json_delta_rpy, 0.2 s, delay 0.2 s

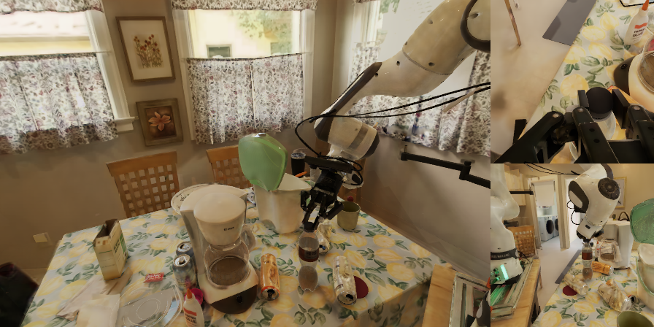R 432 0 250, 1 79 -61, 100 -2 -1, 30. Camera 156 550 687, 64 -67 -37, -74 -67 -7

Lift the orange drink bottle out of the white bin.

{"arm": {"position": {"x": 1.3, "y": -0.5, "z": 4.7}, "rotation": {"roll": 0.1, "pitch": -0.3, "yaw": -0.2}, "grip": 0.07}}
